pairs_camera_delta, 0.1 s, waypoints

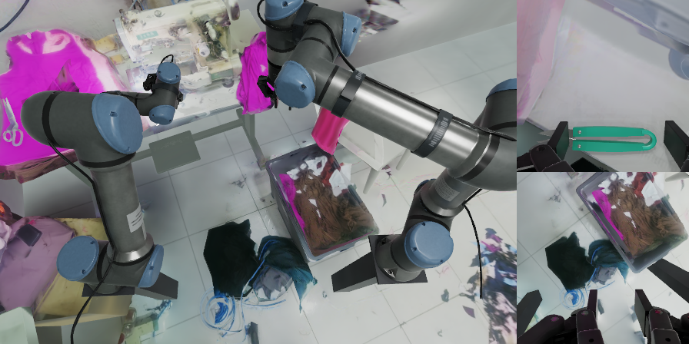R 71 -192 864, 8 46 88, 97 16 -17, 35. L -381 -244 1273, -30 25 92, 64 -66 39, 82. Camera 1049, 1 -44 -90

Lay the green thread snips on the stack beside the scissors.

R: position x=+0 y=+0 z=+0 rotation rx=+0.2 ry=+0.4 rz=+0.6 grip=+1 | L: position x=-1 y=+1 z=+1
